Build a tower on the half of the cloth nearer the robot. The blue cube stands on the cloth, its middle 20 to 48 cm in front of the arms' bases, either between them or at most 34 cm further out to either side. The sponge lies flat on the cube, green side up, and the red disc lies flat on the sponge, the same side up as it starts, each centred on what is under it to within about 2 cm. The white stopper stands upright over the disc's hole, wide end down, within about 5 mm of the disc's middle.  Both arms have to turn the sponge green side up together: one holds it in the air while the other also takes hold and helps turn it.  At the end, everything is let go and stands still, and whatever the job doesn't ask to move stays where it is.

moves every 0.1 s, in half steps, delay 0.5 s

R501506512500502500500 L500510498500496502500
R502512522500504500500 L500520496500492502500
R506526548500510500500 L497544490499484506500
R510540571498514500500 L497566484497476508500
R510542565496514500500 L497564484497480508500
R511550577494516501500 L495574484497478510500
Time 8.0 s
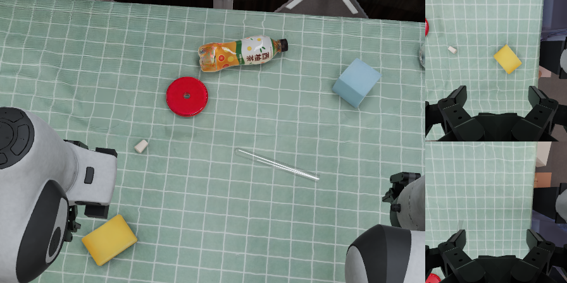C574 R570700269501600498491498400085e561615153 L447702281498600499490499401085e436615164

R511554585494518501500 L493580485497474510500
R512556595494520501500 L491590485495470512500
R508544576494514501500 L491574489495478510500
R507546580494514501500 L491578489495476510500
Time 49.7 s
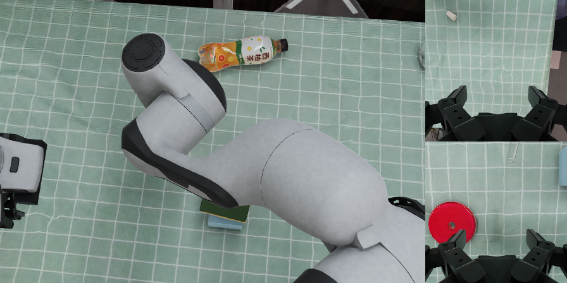C574 R483754333509600499490500401084e545640250 L420712287500600501493501400085e440611175

R470494549501492510500
R472490545501492510500
R475488538501494510500
R476484530501494508500
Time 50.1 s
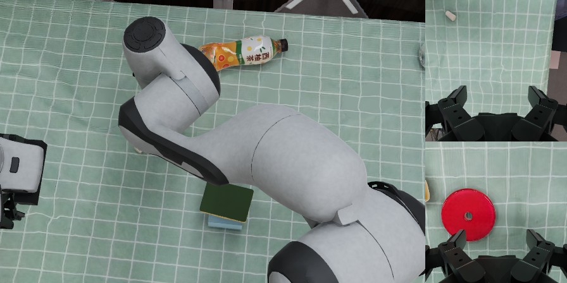C574 R479761343506600499490500401084e542651256 L420712287500600500493500400085e440611175

R478482528501494508500
R476482526501494508500
R476482526501494508500
R476482526501492510500
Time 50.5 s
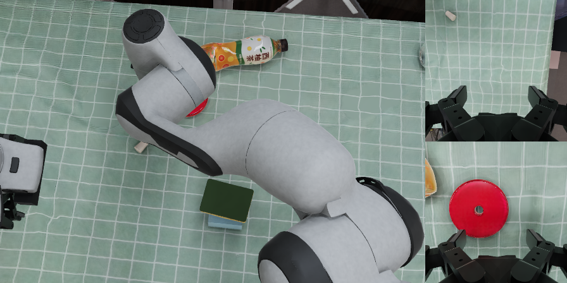C574 R477764348504600499490499400084e540657258 L420712287500600500493500400085e440611175

R480480524501492510500
R482478520501494508500
R483474513501494508500
R483472512501494508500
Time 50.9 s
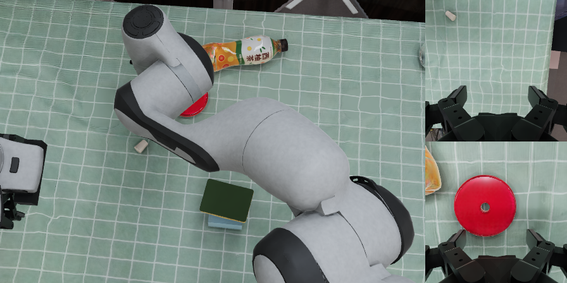C574 R476765350504600499490499401084e539661260 L420712287500600500493500400085e440611175

R483470510501494508500
R485470509501494508500
R487472507501494508500
R490480501499496506500
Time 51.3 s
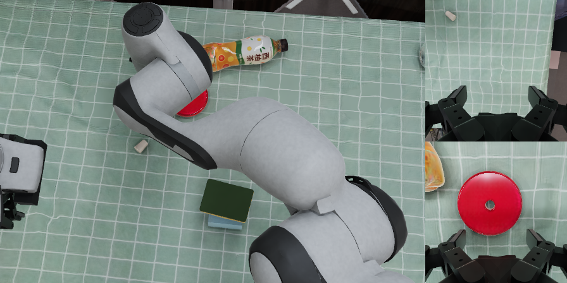C574 R475766352504600499490499400084e538663260 L420712287500600500493500400085e440611175

R494488497
R497492494
R499496492
R501496494
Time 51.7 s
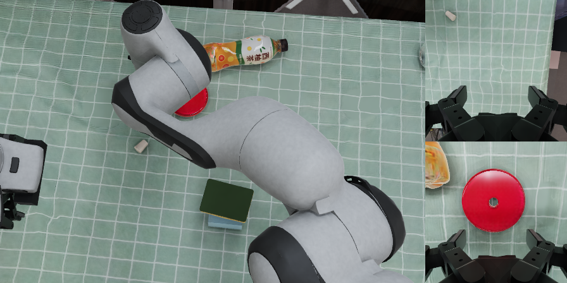C574 R474764354502600500492500400084e538664260 L420712287500600500493500400085e440611175

R503496494
R503496494
R504496496
R502498496
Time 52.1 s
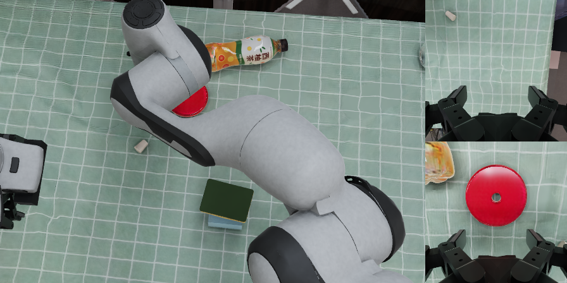C574 R473763354500600500493500400084e538663260 L420712287500600500493500400085e440611175

R502500496
R502502496
R502502496
R502502496
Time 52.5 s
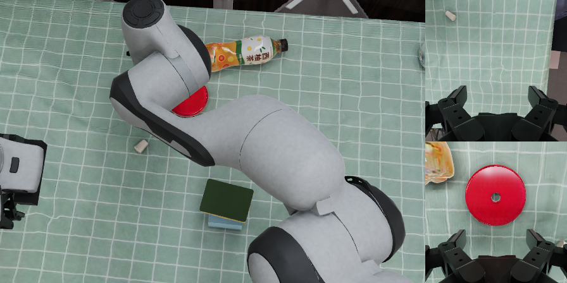C574 R473763354500600500493500400084e538663260 L420712287500600500493500400085e440611175

hold
hold
hold
hold
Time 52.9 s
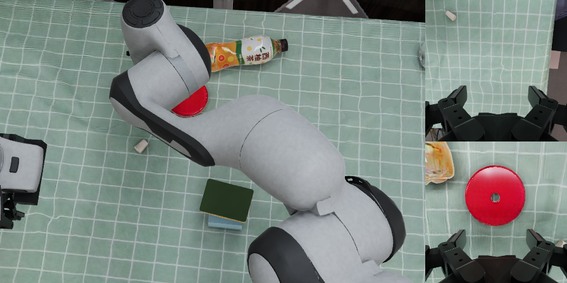C574 R473763354500600499494499400084e538663260 L420712287500600500493500400085e440611175

hold
hold
hold
hold
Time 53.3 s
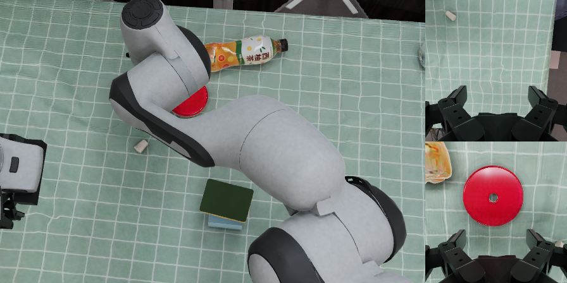C574 R473763353501600499494499400084e538663260 L420712287500600500493500400085e440611175

hold
hold
hold
hold
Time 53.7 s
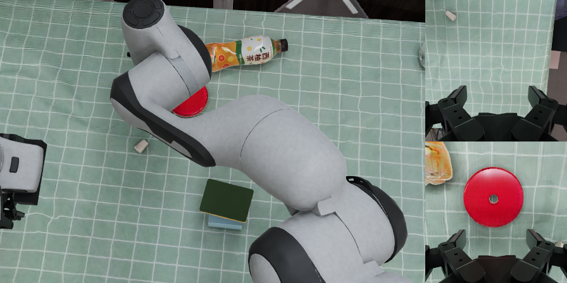C574 R474763353501600499494499400084e538662260 L420712287500600500493500400085e440611175

hold
hold
R500510502
R500520504
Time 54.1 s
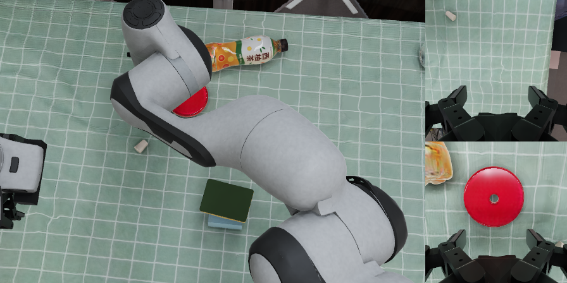C574 R473763353500600499494499400084e538662260 L420712287500600500493500400085e440611175

R502532504
R503538506
R503542508
R501542510
R501540512
R501530512
R501528514
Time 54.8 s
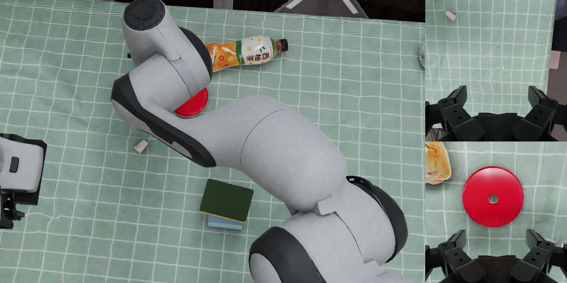C574 R473764353500600499494499400084e538663260 L420712287500600500493500400085e440611175

R503528514
R503530514
R503528514
R501524514
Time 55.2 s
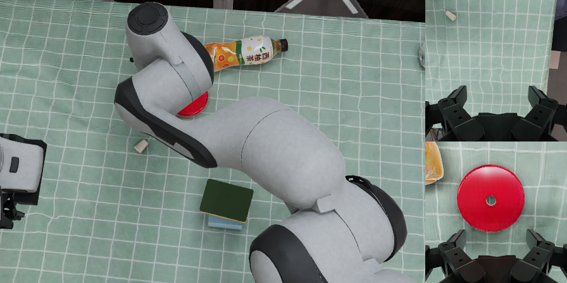C574 R474768352500600498494498400084e538664261 L420712287500600500493500400085e440611175

R501520514
R501516514
R501516514
R501516514
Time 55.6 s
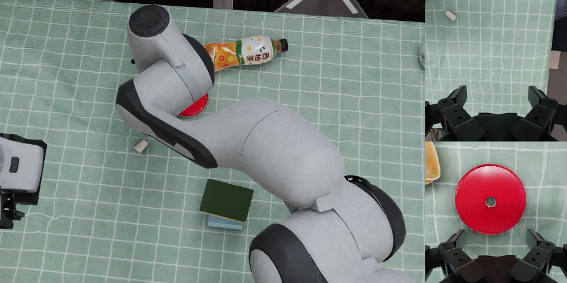C574 R474770352499600498493498400084e538665261 L420712287500600500493500400085e440611175

R499514514
R497512512
R495506512
R495502510
R497498506
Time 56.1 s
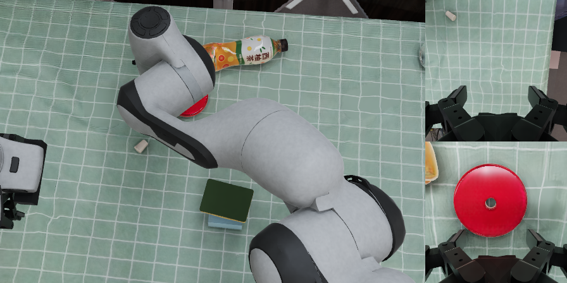C574 R474771352499600498493498400084e538666261 L420712287500600500493500400085e440611175

R500496504
R504496500
R506498497
R506500497
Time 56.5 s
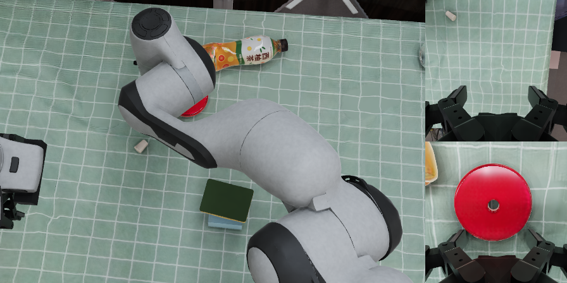C574 R474773353500600499493499400084e538667261 L420712287500600500493500400085e440611175

R506500496
R506500496
R504498498
R504498498
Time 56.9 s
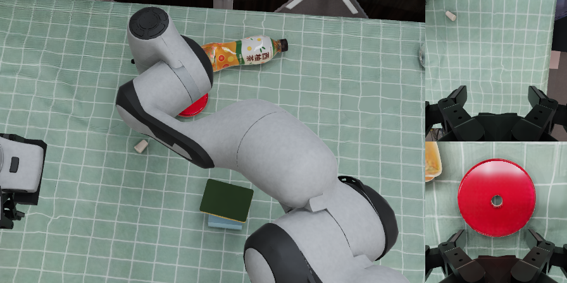C574 R473772354499600500493500400084e537668261 L420712287500600500493500400085e440611175

hold
hold
hold
R510496497
R520494496
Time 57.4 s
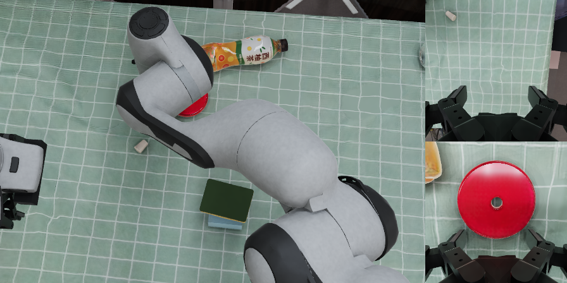C574 R474773354500600499493500400084e537668261 L420712287500600500493500400085e440611175

R524492496
R526490496
R525490492
R523490488
R523490484
R523490484
R521490484
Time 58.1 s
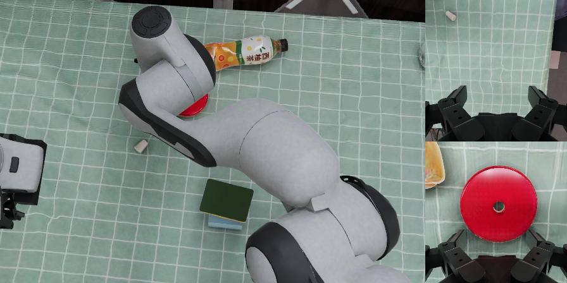C574 R476773355500600500493500400084e538668262 L420712287500600500493500400085e440611175

R519490484
R519492486502500502487
R519492486502500502487
R519490486502500502488
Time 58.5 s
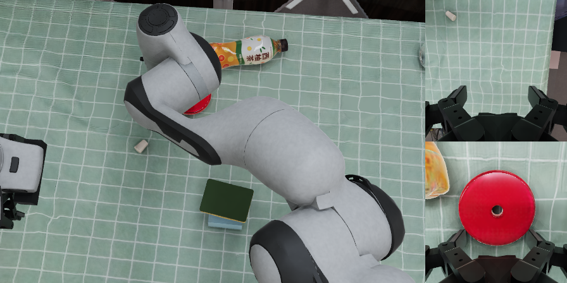C574 R479772355501600499493499400084e539667262 L420712287500600500493500400085e440611175

R519488486502500502489
R515476487502500502489
R511462487
R505438488
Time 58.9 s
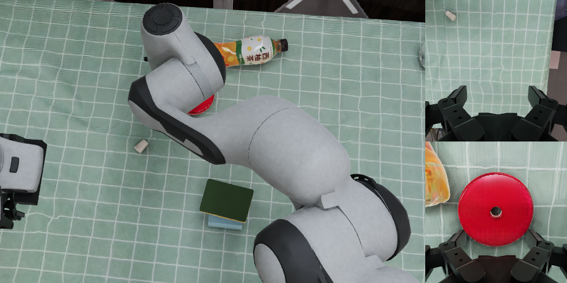C574 R481772355501600499493499400082e541666262 L420712287500600500493500400085e440611175

R503418488
R503432484
R504452478
R504474476
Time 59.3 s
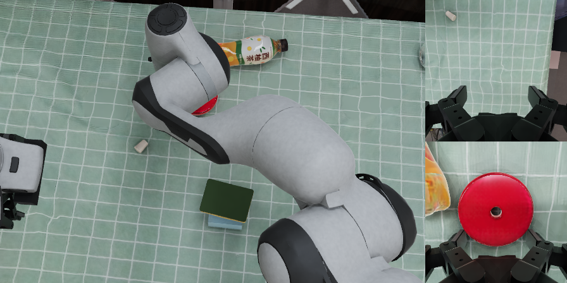C574 R483771355501600499493499400082e542663261 L420712287500600500493500400085e440611175

R502490474494500504490
R502496476494500504490
R500496476494500504490
R500492480496500504490
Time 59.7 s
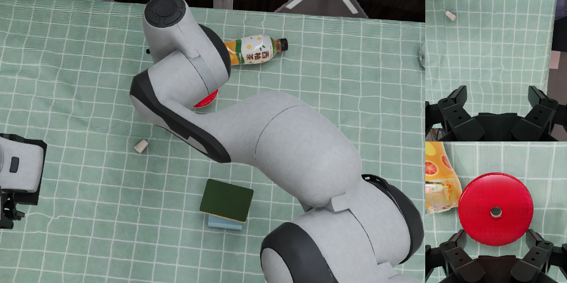C574 R483762357502600502493502400082e542660260 L420712287500600500493500400085e440611175

R499490484
R497492490
R496496496
R496500502
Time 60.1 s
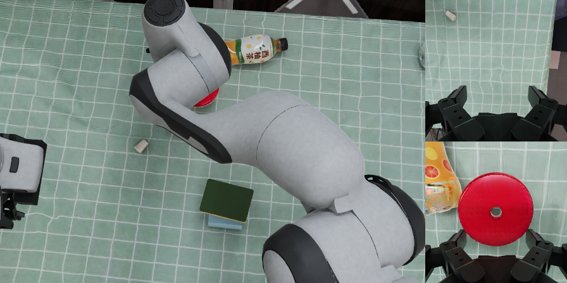C574 R483762355502600501494501400082e543658260 L420712287500600500493500400085e440611175

R496504504
R499506506
R499506506
R499504506
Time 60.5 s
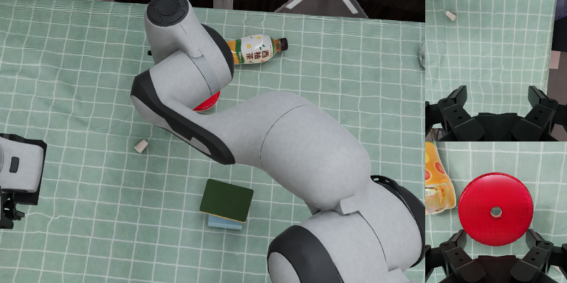C574 R484760353501600499493499400082e544656259 L420712287500600500493500400085e440611175

R499504506
R498504504
R498504504
R498504504
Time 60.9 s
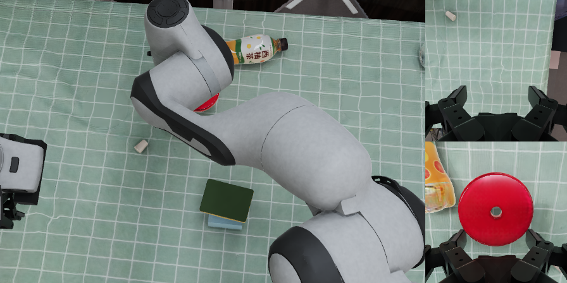C574 R483760353500600500494500400082e544655259 L420712287500600500493500400085e440611175

R502498496
R503492486
R509478461
R517464436
R525450414 L504506504498498502491
R531438397 L509510507498496502491
R535434395 L513514511498494504492
R537438388 L522522520497488508490
R538444386500506496490 L531530529497482512490
